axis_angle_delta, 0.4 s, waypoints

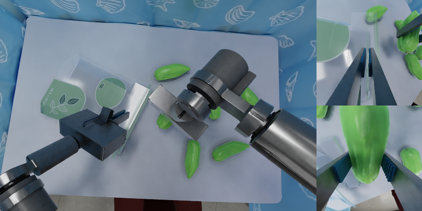R 431 -48 101, 1 0 -100, -70 -71 -1, 49. L 439 98 104, 37 -51 -78, -47 -83 32, 5. Camera 402 12 637, 12 -4 -99, -5 -100 4

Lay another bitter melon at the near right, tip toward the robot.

right position: 0.2 0.3 0.2; rotation: 0.03 -0.48 0.88 2.8; gripper: 0.9
left position: 0.0 0.0 0.0; rotation: 0.01 0.98 0.18 0.1; gripper: 0.0
